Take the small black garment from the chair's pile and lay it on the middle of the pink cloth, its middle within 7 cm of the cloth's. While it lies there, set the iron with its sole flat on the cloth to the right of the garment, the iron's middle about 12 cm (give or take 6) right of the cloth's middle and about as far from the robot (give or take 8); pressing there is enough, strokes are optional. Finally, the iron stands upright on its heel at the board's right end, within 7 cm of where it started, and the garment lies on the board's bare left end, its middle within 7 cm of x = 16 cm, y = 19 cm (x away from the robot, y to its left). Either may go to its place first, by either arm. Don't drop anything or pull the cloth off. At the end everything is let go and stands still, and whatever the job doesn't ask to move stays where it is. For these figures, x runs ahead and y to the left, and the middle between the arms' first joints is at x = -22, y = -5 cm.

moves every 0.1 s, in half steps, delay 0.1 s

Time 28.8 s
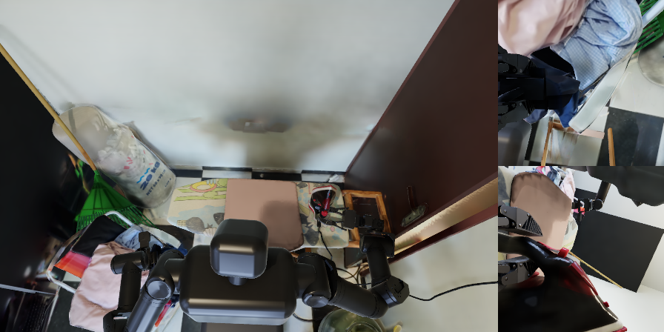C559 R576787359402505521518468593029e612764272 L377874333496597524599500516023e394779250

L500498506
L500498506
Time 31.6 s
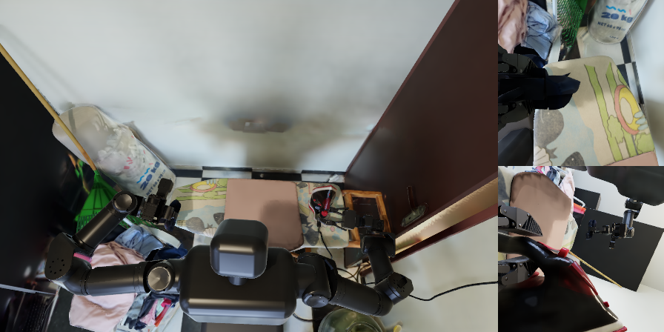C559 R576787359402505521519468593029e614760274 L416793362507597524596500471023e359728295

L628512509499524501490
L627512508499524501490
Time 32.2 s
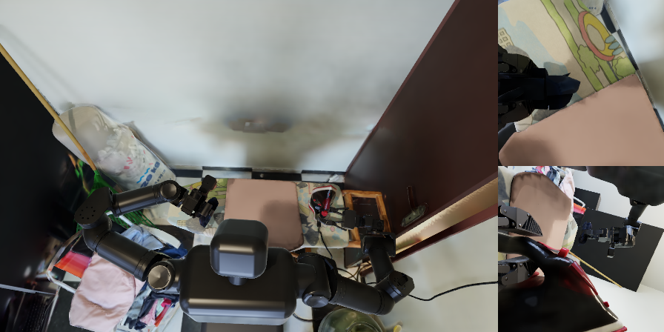C559 R576787359402505521518468593029e615758274 L456796367512597521586500448023e373720332

R499482499494500500490 L627508516500522500490e606472597
R497468500493500502490 L629508518500522500490e616472587
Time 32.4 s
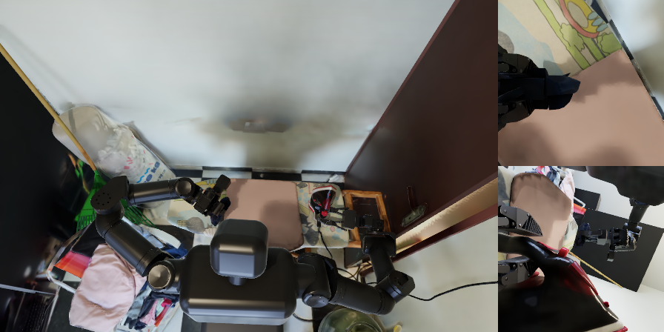C559 R576787358402505521518470594029e616757274 L470796368514597520581500441023e383718342

R495450503485500502490 L619510520501520501490
R495438509476502506490 L614514519500518500490
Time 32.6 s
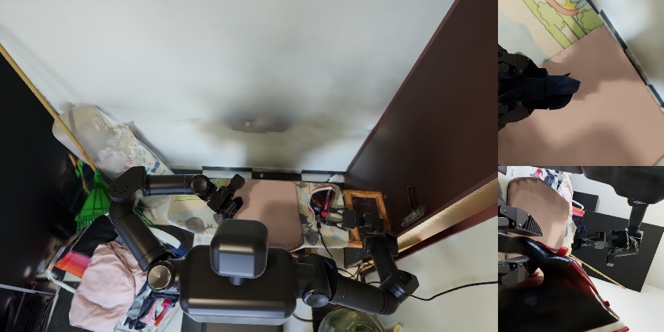C559 R576785358402507520518476595028e618752274 L483797370516597519576500435023e395715351

R489434509466502508490 L602524515500510500490
R482438508458502508490 L590530513500504500490
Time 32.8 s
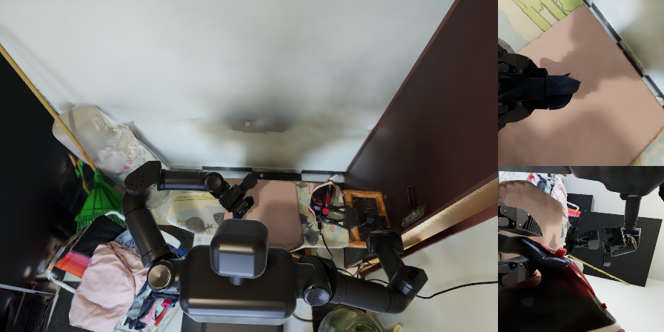C559 R575780358402508520518487597028e621743273 L495798371517597518572500431023e406715356

R477440511454502510490 L577538510
R472440513459502510490 L570540509
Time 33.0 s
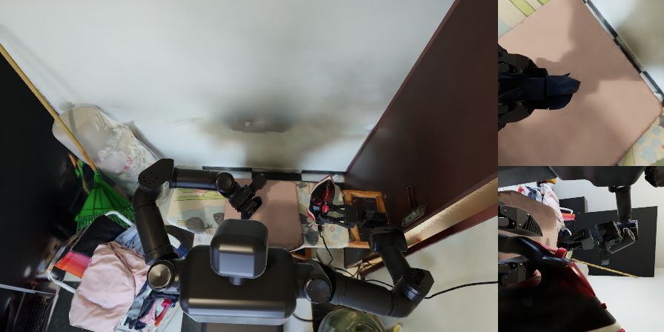C559 R574776358402510519520507598028e621738270 L504801372517597518571500430023e415717360

R467452516460502512490 L546540506e554516511
R463462518460502512490 L529538504
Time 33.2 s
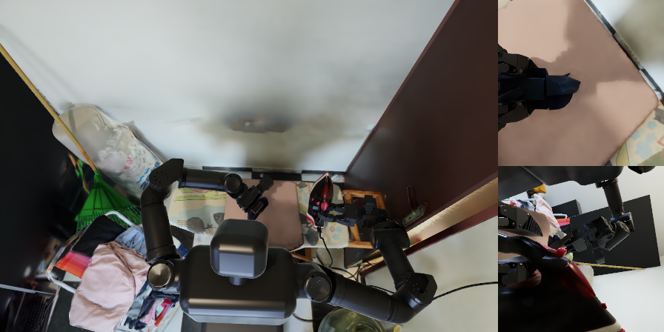C559 R572773358402510518520525595028e621737267 L510805373517597517571500430023e422719361

R458472514458500511490 L510528506500500503520
R456476514458500511490 L501520501499500501520
